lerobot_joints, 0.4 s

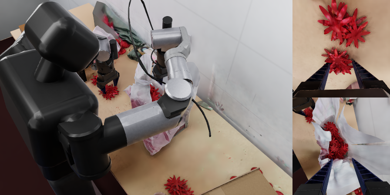R joints -94 -32 60 -72 -81 85 -105, 479 5 269, 18 22 -96, 96 -26 12, 64. L joints -44 64 -58 -83 74 63 -38, 358 326 12, 0 -1 -100, 99 15 0, 69. Camera -114 -619 1141, 40 52 -75, 80 -61 0
{"right_j1.pos": -94.2, "right_j2.pos": -32.1, "right_j3.pos": 59.9, "right_j4.pos": -71.8, "right_j5.pos": -80.9, "right_j6.pos": 85.2, "right_j7.pos": -105.2, "right_grip.pos": 62, "left_j1.pos": -43.6, "left_j2.pos": 64.1, "left_j3.pos": -58.3, "left_j4.pos": -83.5, "left_j5.pos": 74.5, "left_j6.pos": 63.0, "left_j7.pos": -37.8, "left_grip.pos": 67}

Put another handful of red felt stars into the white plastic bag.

{"right_j1.pos": -94.2, "right_j2.pos": -32.1, "right_j3.pos": 59.9, "right_j4.pos": -71.8, "right_j5.pos": -80.9, "right_j6.pos": 85.2, "right_j7.pos": -105.2, "right_grip.pos": 62, "left_j1.pos": -45.3, "left_j2.pos": 69.6, "left_j3.pos": -56.4, "left_j4.pos": -90.9, "left_j5.pos": 77.2, "left_j6.pos": 67.1, "left_j7.pos": -40.5, "left_grip.pos": 28}
